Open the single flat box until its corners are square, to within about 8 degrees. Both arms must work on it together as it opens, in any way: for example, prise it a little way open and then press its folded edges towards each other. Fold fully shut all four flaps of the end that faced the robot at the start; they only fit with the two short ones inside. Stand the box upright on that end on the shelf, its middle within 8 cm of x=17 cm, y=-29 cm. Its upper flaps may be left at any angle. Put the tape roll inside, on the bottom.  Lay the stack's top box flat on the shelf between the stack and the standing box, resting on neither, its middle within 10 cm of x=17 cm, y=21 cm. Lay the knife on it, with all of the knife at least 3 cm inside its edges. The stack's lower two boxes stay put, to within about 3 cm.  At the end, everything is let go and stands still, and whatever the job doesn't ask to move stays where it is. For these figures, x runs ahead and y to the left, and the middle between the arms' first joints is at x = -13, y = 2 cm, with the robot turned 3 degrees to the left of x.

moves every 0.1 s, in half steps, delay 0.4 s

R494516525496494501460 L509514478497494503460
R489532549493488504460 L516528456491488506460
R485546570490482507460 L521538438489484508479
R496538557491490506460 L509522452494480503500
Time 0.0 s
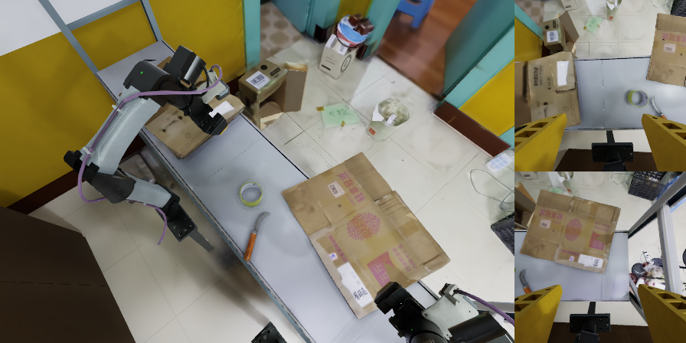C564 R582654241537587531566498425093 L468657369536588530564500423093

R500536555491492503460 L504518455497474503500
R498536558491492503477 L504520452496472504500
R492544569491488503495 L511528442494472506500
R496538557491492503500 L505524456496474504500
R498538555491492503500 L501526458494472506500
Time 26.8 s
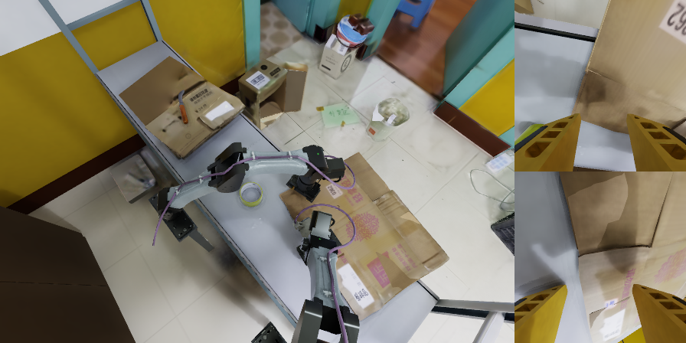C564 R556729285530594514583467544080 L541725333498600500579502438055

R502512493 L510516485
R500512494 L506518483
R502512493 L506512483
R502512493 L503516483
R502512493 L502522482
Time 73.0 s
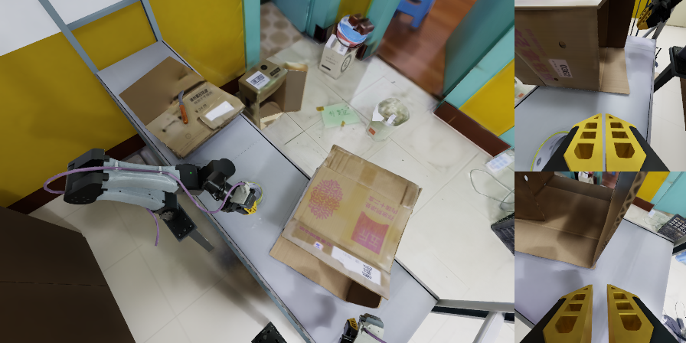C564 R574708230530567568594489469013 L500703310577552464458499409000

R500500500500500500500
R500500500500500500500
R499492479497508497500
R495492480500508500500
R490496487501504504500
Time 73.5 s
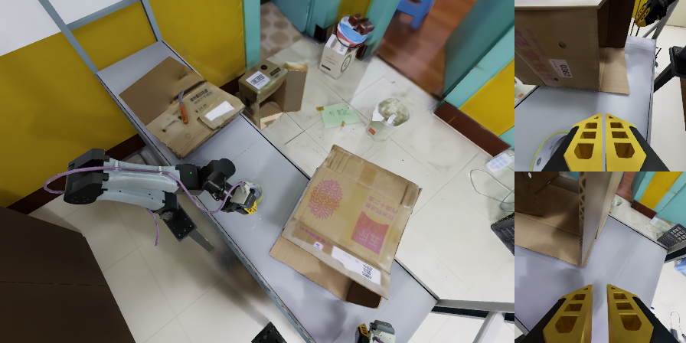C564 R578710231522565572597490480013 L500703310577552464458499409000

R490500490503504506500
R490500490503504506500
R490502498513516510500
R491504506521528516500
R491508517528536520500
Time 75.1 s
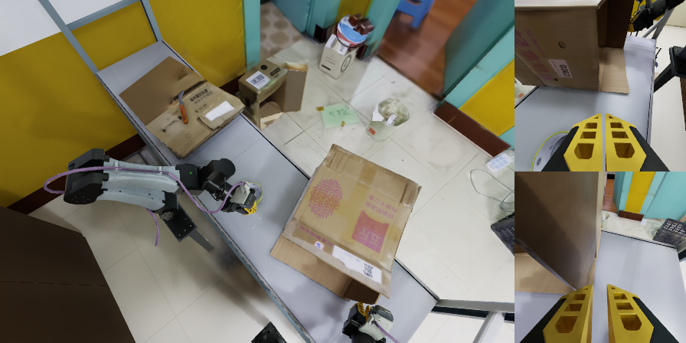C564 R579712243538551577589503454013 L500703310577552464458499409000

R458510529503494497500
R460512530503494497500
R465512536501494496500
R468512539500494494500
R475510543500494492500
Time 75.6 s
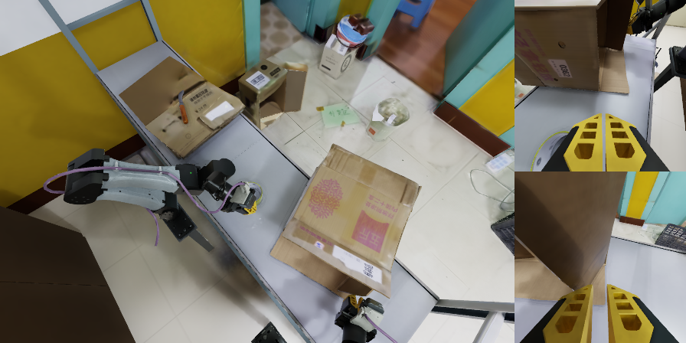C564 R573711249537547580590502457013 L500703310577552464458499409000

R481510546500496489500
R491510551500498489500
R496512551500498489500
R504506533502502490500
R512496530504502487500
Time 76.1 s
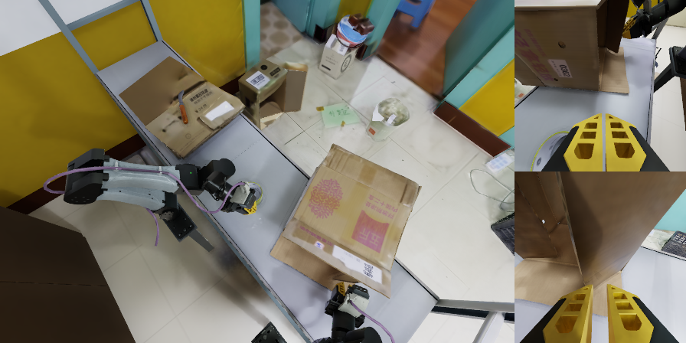C564 R567711258533546583593498465013 L500703310577552464458499409000

R516490531506502486500
R513492537506498489500
R515486533506500489500
R519476531509500486500
R519476529509500486500
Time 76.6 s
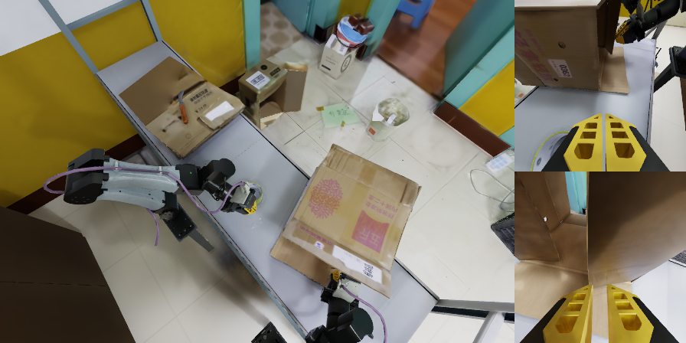C564 R566715265531547583594494467013 L500703310577552464458499409000

R518482527507498487500
R515484527506498489500
R514484529506496489500
R512482527506496489500
R511484520504498490500
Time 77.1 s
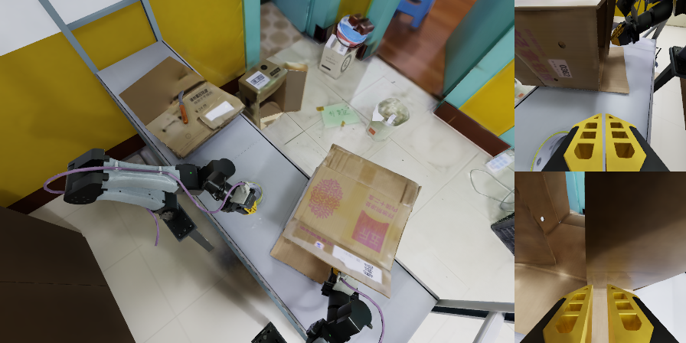C564 R568715269532546583594492468013 L500703310577552464458499409000

R507486516504498490500
R504488513504498493500
R503490511504498493500
R503490511504498493500
R503490511504498493500
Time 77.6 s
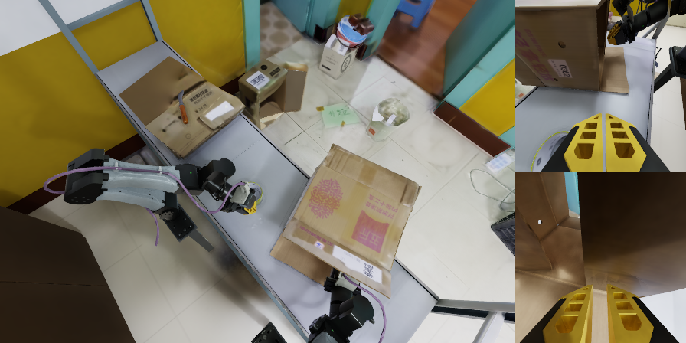C564 R570714271532544584594490469013 L500703310577552464458499409000

R501492510503498494500
R503492506
R503494503
hold
hold
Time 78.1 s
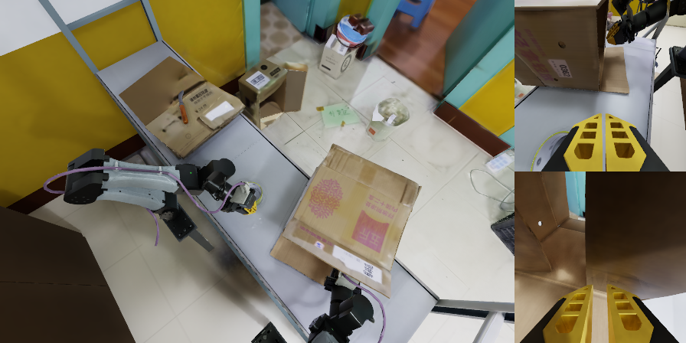C564 R570714272532543585595489469013 L500703310577552464458499409000

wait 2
R483492477496502504500
R465480456491504508500
R457478444490504510500
R445496428483506517500
R435532418473506529500
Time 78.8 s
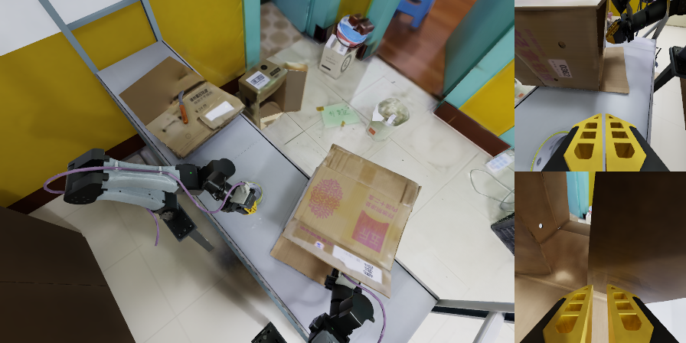C564 R570713273533541585594488469013 L500703310577552464458499409000

R438548418470506535500
R436544417468508536500
R434536420468508536500
R439524428473506532500
R442490442474510531500
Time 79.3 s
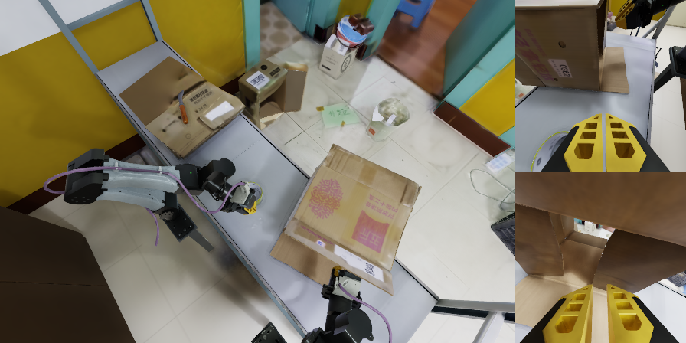C564 R563698264536538585593485467013 L500703310577552464458499409000

R440468452472514535500
R440438466472518538500
R444416474474524536500
R457416478471532536500
R468426481468538536500
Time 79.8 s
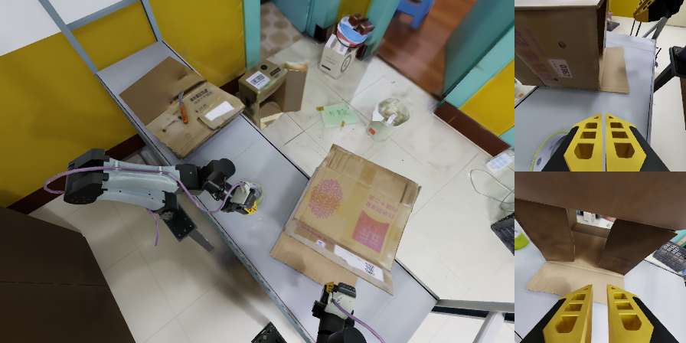C564 R554692255535550579593491465013 L500703310577552464458499409000

R490440498466542530500
R507442516467542526500
R528482532471538519500
R537518539477532514500
R529540513481522510500
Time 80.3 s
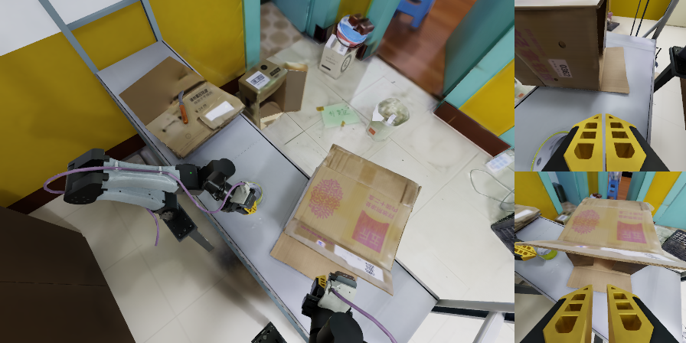C564 R543664259530560574593501462013 L500703310577552464458499409000

R521554505489514505500
R517560503497510503500
R510580493499510501500
R503592477497510503500
R501570472501510501500
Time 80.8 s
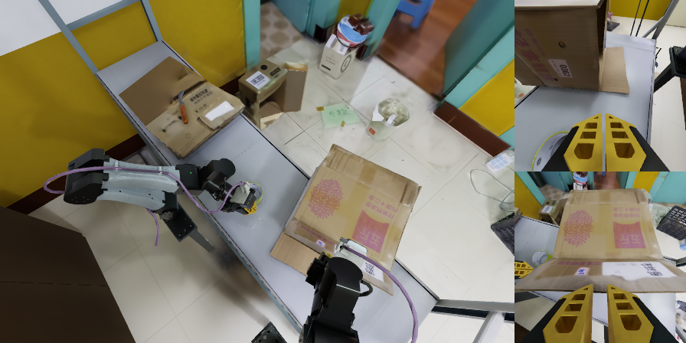C564 R547663270533572561587502450013 L500703310577552464458499409000

R499548476503508500500
R500542483503508500500
R500548486501506501500
R500556486499506501500
R502556487499506501500
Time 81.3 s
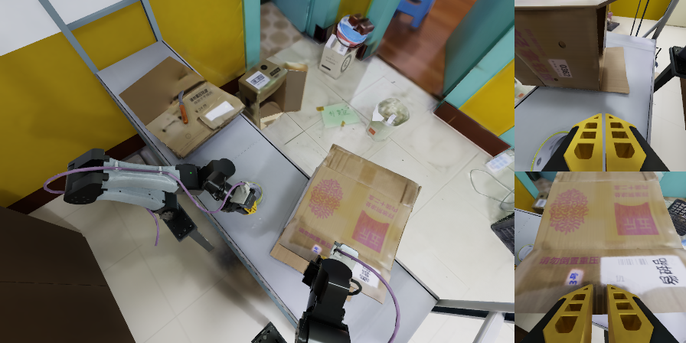C564 R547676268534572560586501449013 L500703310577552464458499409000

R503552492499506501500
R504552493499506501500
R506550497
R508552500
R511552503499506501500
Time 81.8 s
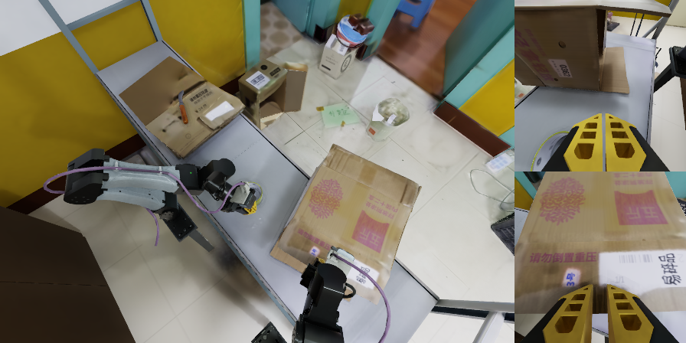C564 R547684268535572560586501449013 L500703310577552464458499409000

R514552506497506503500
R515552510497504503500
R517550512
R518548513
R518546516
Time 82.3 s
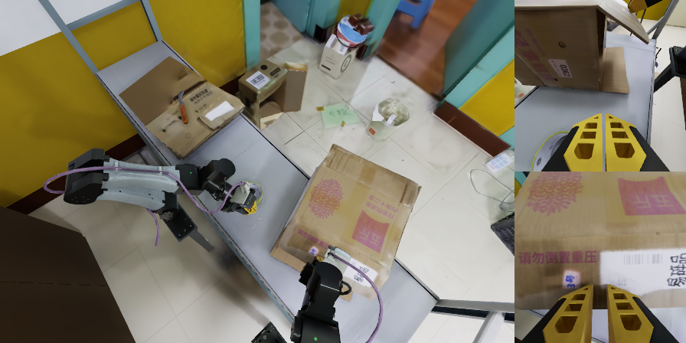C564 R548690270535571561586502449013 L500703310577552464458499409000

R517540514
R515536513
R513532507
R508528500
R507526499
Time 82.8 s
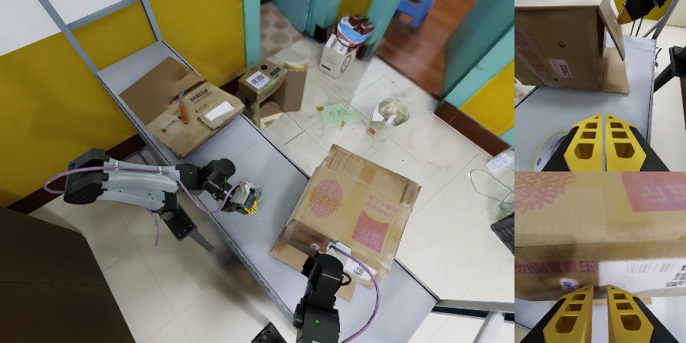C564 R552695275537571560585501447013 L500703310577552464458499409000

R506526500
R507526502496502504500
R508524503496502504500
R508520500
R506514497
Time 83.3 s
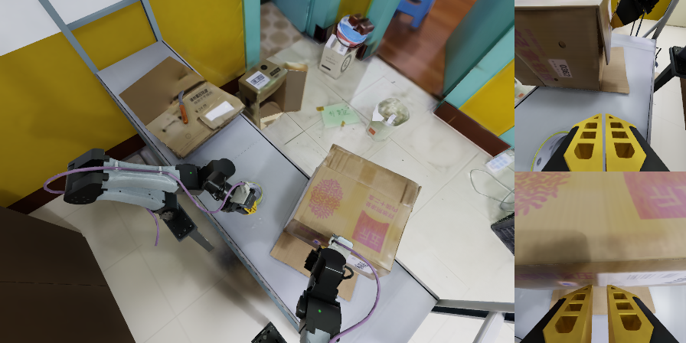C564 R553697278537571560585501447013 L500703310577552464458499409000

R504508496
R503508494
R503508494
R504508493
R502508493
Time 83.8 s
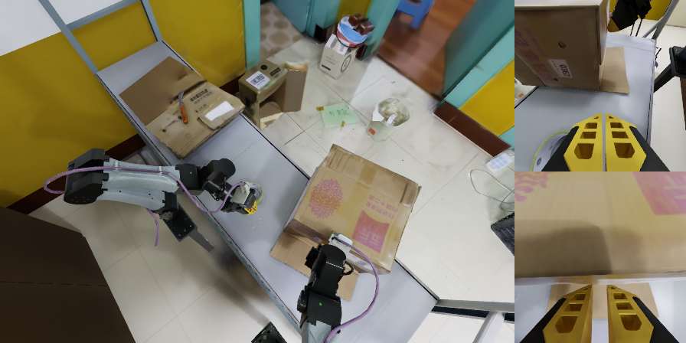C564 R554699280537572559585501447013 L500703310577552464458499409000

R500508494
R499508496
R499508496
R499508496
R499508496
R499508496
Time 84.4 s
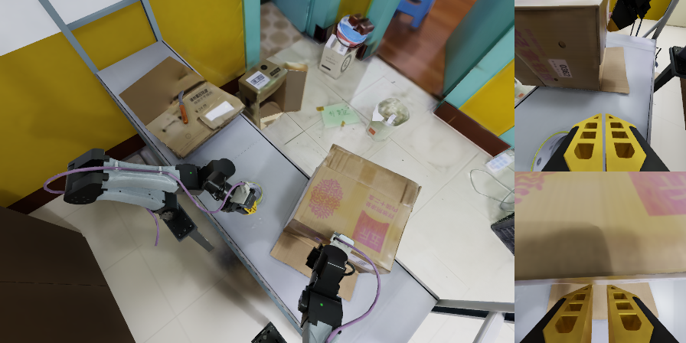C564 R555699280536572559584502446013 L500703310577552464458499409000

R499508496
R499506496
R499506496
R499506496
R499506496
R500502497
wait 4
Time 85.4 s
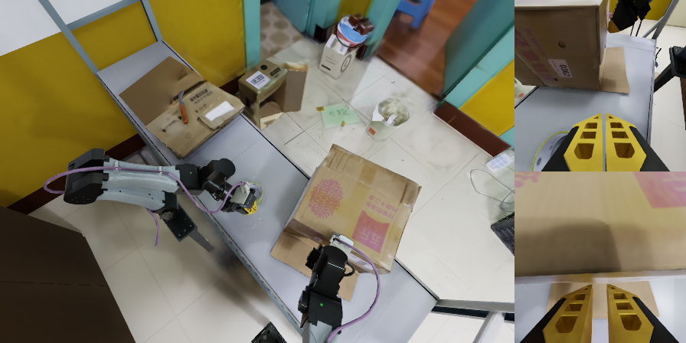C564 R555700279536572559584502446013 L500703310577552464458499409000

R488470481491498506540
R474442464480498511540
R472410463473498518538
R475384471471500519518
R479396478463500525509
R482424478451502530500
R493464490446502533500
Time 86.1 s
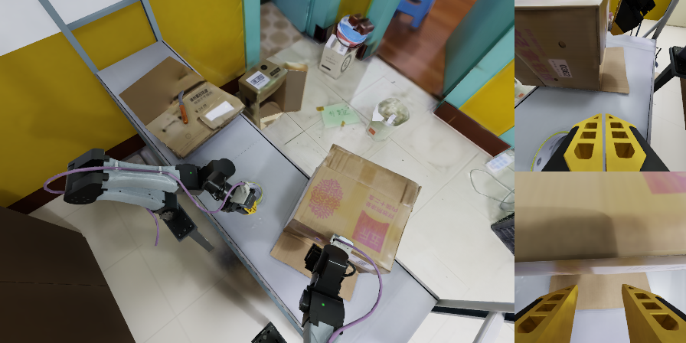C564 R553695277533578553584501446062 L500703310577552464458499409000

R503484497449502530500
R512506513453502529500
R517514523460500525500
R510514516470500518500
R507512510474498517500
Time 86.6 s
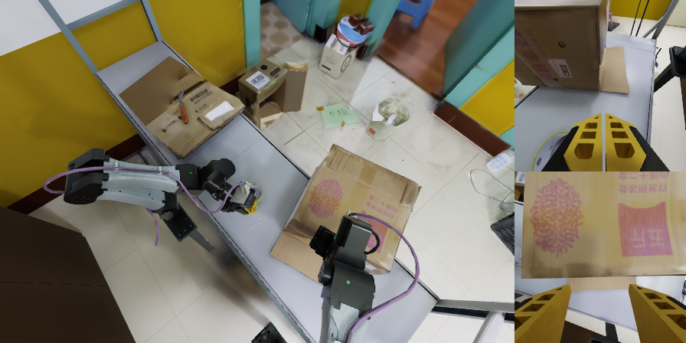C564 R554676281524589539585501447070 L500703310577552464458499409000

R506504509477498514500
R508502511481498512500
R501512501483498511500
R490516484484498510500
R486516480486498508500
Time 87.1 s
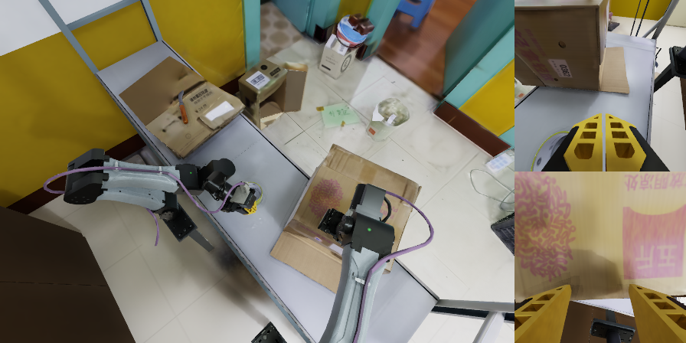C564 R560678290513597520584500445070 L500703310577552464458499409000

R489516483487500507500
R489516483487500507500
R488520479486500508500
R485524476483500508500
R485528473481500510500
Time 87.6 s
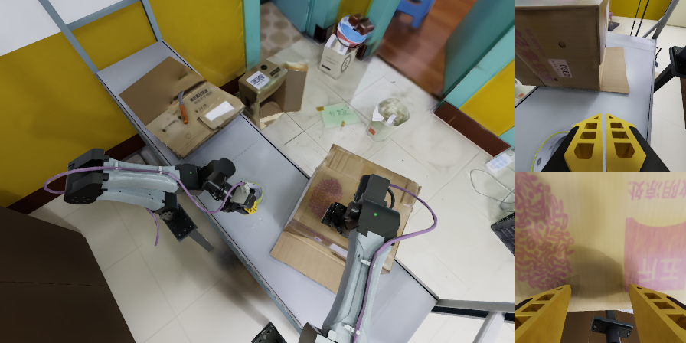C564 R561681292510598516584501446070 L500703310577552464458499409000

R482532470481500510500
R485528473481500510500
R486522477484500507500
R486520477486500508500
R486520477484500507500
R486520477484500507500
R486520477484500507500
R486520477486500508500
R486520477486500508500
R488520479486500508500
R488520479486500508500
R488520479486500508500
R488520479486500508500
R488520479486500508500
R478530463479498510500
R470542446471498514500
R460548427467498515500
R452550413464500518500
R452548410464500518500
R455550419464500518500
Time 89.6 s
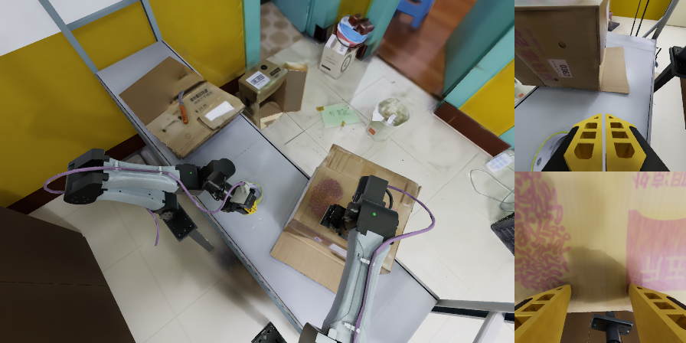C564 R561682291509598515584500446070 L500703310577552464458499409000

R459548429466500516500
R460548433467500515500
R460544433470500512500
R459542434476500509500
R459540434483500505500
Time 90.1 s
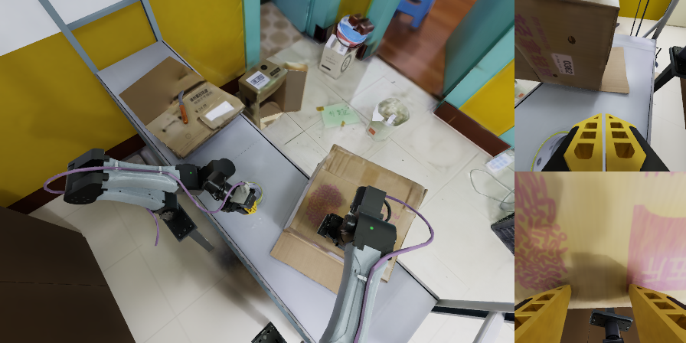C564 R557681283509599515584501446070 L500703310577552464458499409000

R460540438490498501500
R463538447504498493500
R472534460517500483500
R483528477530500476500
R499518501542502468500
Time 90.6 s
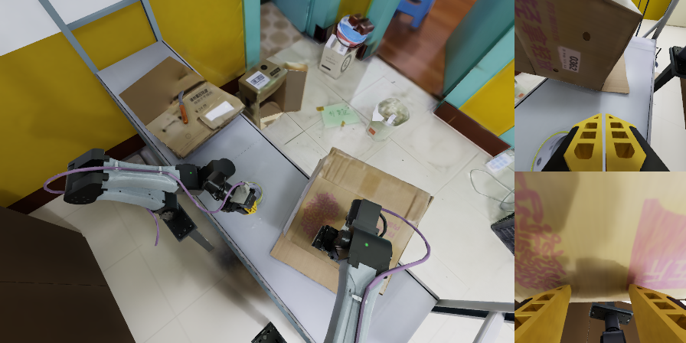C564 R552682275507599513584501446070 L500703310577552464458499409000

R511504526556504463500
R511496526560504461500
R509492524562504460500
R508486520564506460500
R505478517566506462500
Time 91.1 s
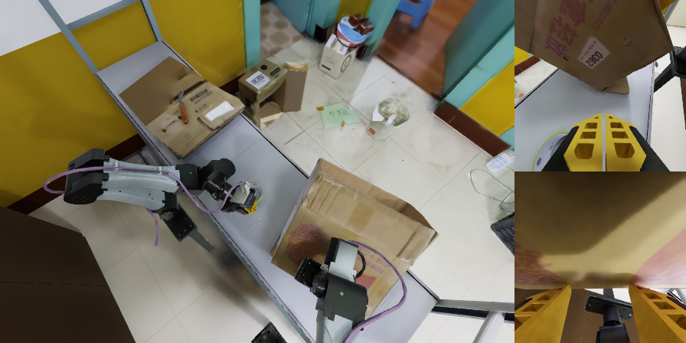C564 R541690256511598518585500448070 L500703310577552464458499409000

R504472513570508463500
R504466513571508465500
R503464511573510466500
R504462513571512470500
R505462511568514473500
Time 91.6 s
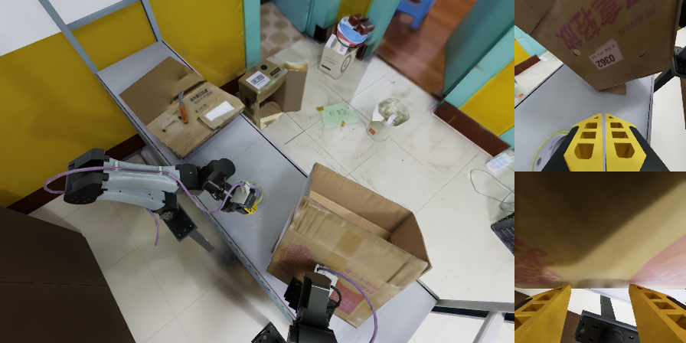C564 R537699250526588540587497451070 L500703310577552464458499409000

R512466519565514481500
R517466523561514488500
R521458527554516495500
R510446521548512498500
R497436517544508499500
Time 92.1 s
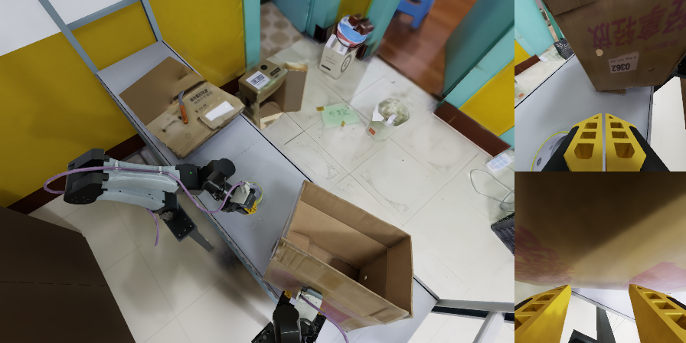C564 R533705245535570562590493457070 L500703310577552464458499409000

R496436513541508502500
R503442503535512502500
R508440500534514503500
R506438497534514506500
R507438493531514506500
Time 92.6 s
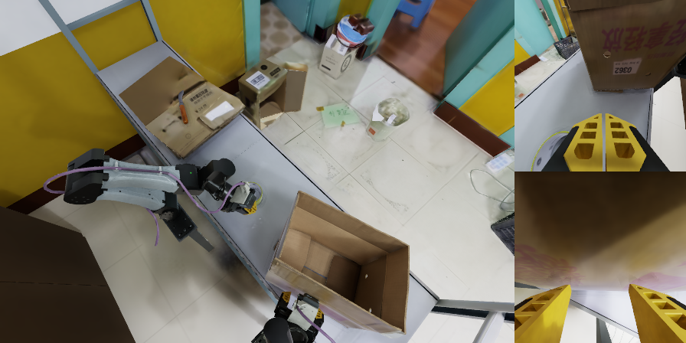C564 R532707245537561570590494458070 L500703310577552464458499409000

R513444490525514503500
R517452495523516503500
R520456498523516506500
R516458502523514506500
R510460504520510506500
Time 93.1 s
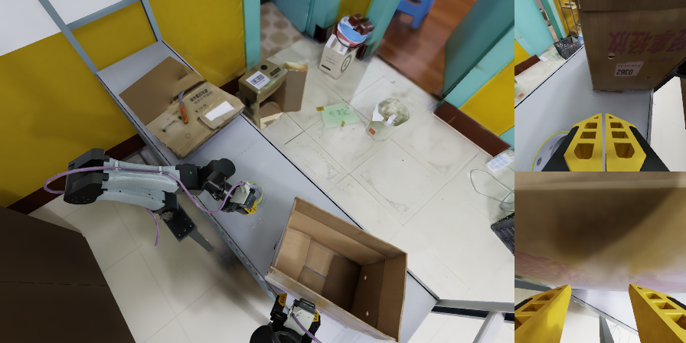C564 R530704244536556575591497458070 L500703310577552464458499409000

R507462504518508505500
R507464504517506503500
R504466507515504505500
R500470508514504506500
R497476508511502506500
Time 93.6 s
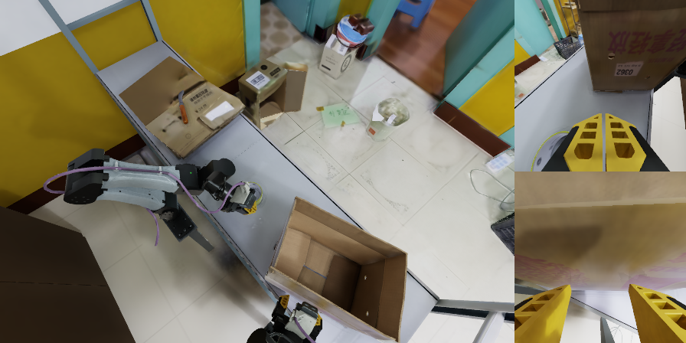C564 R532703243540554574588498453070 L500703310577552464458499409000

R496484507510502504500
R497492506507500504500
R496496504
R496498504
R497500503
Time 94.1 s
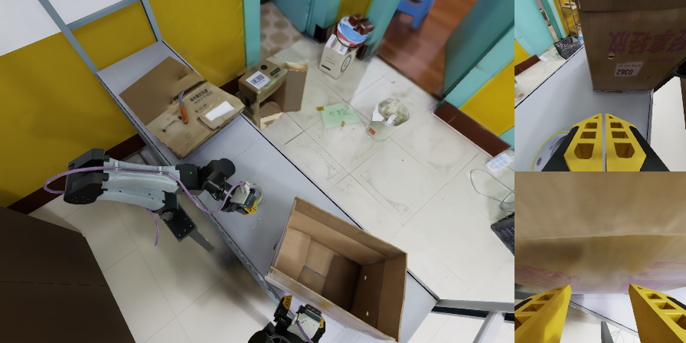C564 R533699243542550576587500451070 L500703310577552464458499409000

R497502503
hold
R497504500
R499506499
R499506499
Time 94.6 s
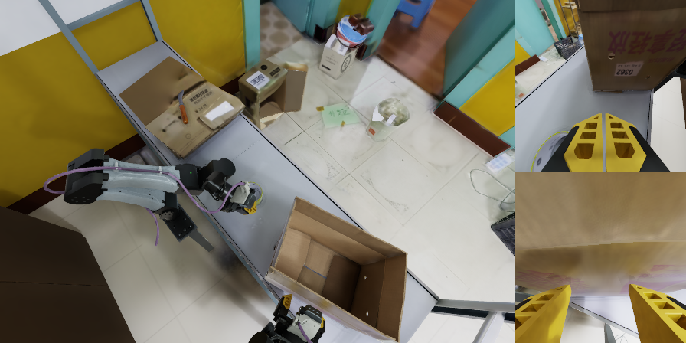C564 R533698244541549577588503452070 L500703310577552464458499409000

R499506499
R499506499
R499504499
R500504497
R496506496496500501500 L513512476497500491540
R490506493491502503500 L528524451493500484540
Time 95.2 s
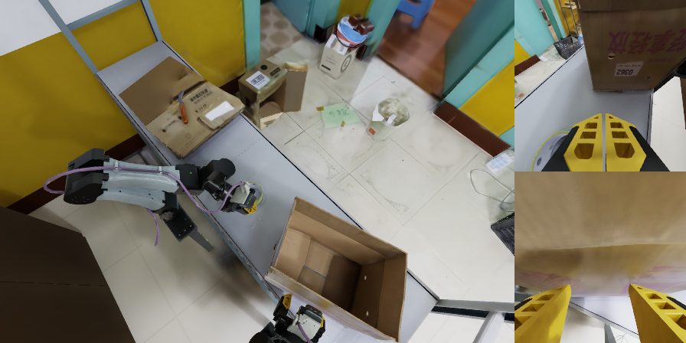C564 R533698244540549577588503452070 L500703310577552464458499409000

R489506491490500501500 L531534443492500483540
R490502490489502503500 L535536438490498481540
R495496489491506506500 L546520444489494472534
R496496487493506504500 L548508449489492469515
R492498486489504503500 L555502450489492469500
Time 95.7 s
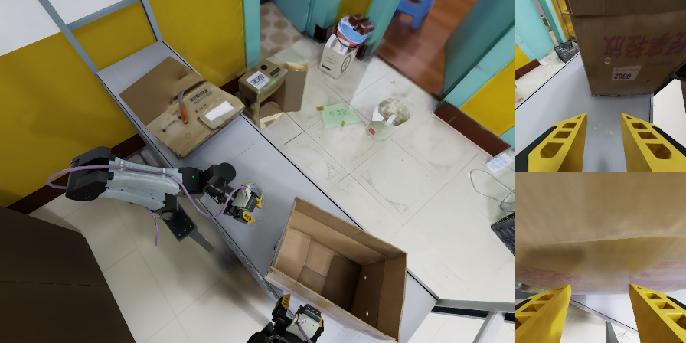C564 R531700244539552576589502454070 L502707303578549460455498411047

R490500484487502504500 L563488450488490464500
R496498487491504503500 L552480464491490470500
R492500486489502503500 L561466471492492474500
R486502486486498500500 L577450476493492476500
R485500487486494497500 L587462469495494483500
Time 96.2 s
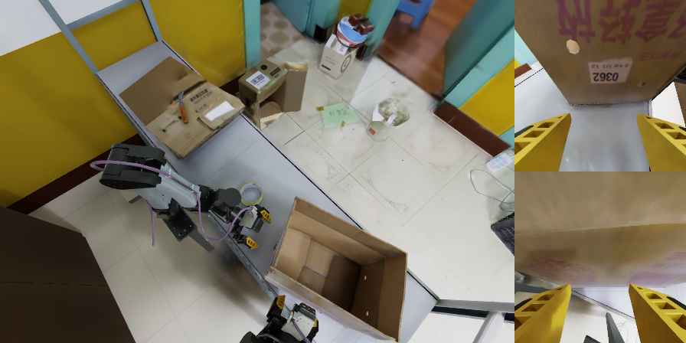C564 R528700243537557573588504452070 L509717291580541457454497411081

R500500500500500500500 L500500500500500500500
R500500500500500500500 L500500500500500500500
L490504501
R500500500499496496500 L504494496
R503502500499498496500 L504494496
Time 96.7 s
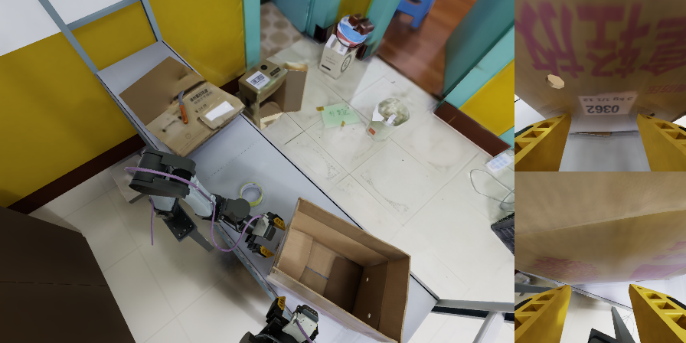C564 R528700242537560571584510447070 L521713286585531457455500411081

R510474496492500500500 L504494496
R517444492484504507500 L504494496
R517432492483504508500 L503494497
R509428492486502514500 L501496499
R500438489483500517500
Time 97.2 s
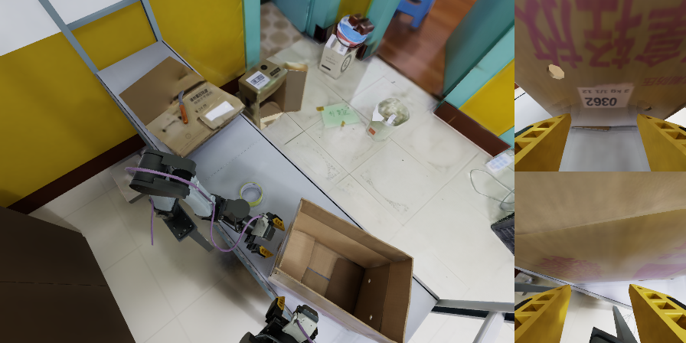C564 R528700242536561571584510447070 L519714286585532457455499411081

R495444489491510522500
R492454489495516524500
R490468484497520525500
R495470480501530530500
R498464480505534531500
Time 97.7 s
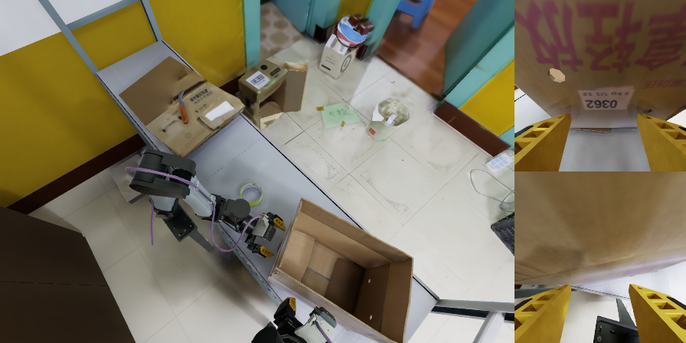C564 R532683240536568564574520436070 L520713286585532457455499411081

R499464482506538533500
R503466480506542533500
R503466480505542531500
R502468482505542531500 L497488506499504499500
R502468484505542531500 L494476514499510499500
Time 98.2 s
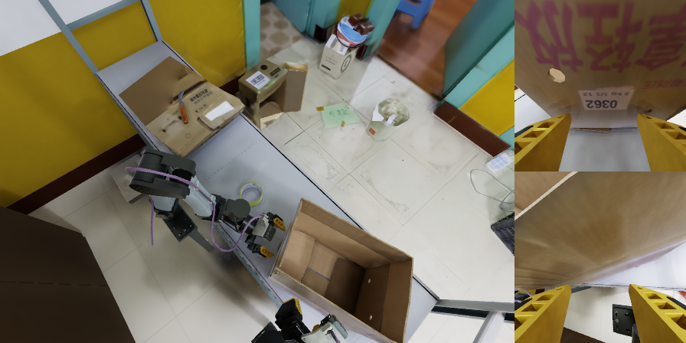C564 R530675239533571562559536427070 L520713286585532457455499411081

R504470487504542533500 L488458522500516497500
R506470489504542533500 L483448528500522497500
R507470490502542531500 L487448518500524500500
R500472494502538531500 L489454508500522506500
R497472497502536531500 L494458500501518510500
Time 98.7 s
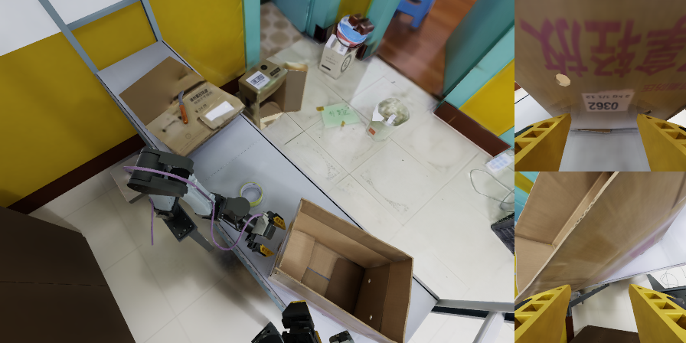C564 R530666238532573560529553420070 L520709289585529456454500411081

R499474499502538531500 L497460500501514513500
R501478501499538531500 L496482499501510513500
R506480506498538532500 L490508498501508516500
R511492520494534534500 L486528497501506516500
R514500534492530535500 L487528498501506513500
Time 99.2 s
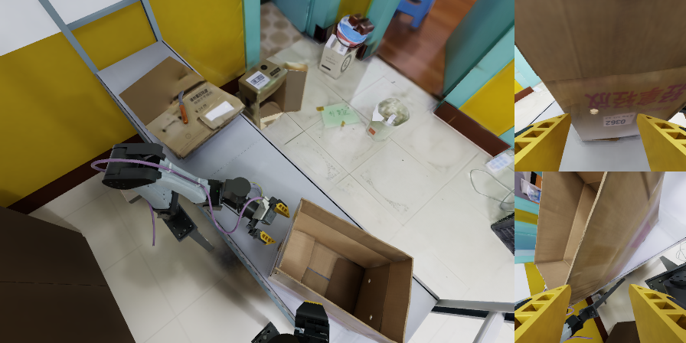C564 R532659238532575557499561420070 L521695293584524450448502414081

R504518538490516532500 L490518498500504508500
R491526539490500527500 L492514500500504506500
R485526531491492520500 L493510498500504506500
R486528520493492515500 L494508500
R490530513491494511500 L496506499
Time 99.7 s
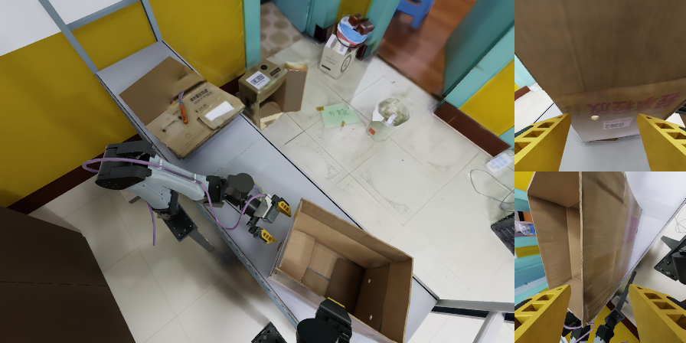C564 R537657239534584544459555427070 L521693293581527448446500416081

R493534510487494510500
R494532511489494508500
R496532510489494508500
R496532510489496508500
R496528510490496507500
